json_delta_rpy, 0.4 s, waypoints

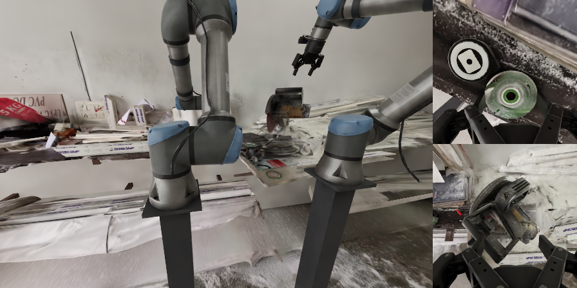R 368 -373 418, 46 -1 -89, -1 -100 0, 87. L 501 114 13, 0 1 -100, 50 -87 -1, 83. Camera -453 258 312, 94 -18 -29, -19 -98 -1

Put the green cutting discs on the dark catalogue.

{"left": {"position": {"x": 5.0, "y": -3.5, "z": 59.3}, "grip": 0.87}}
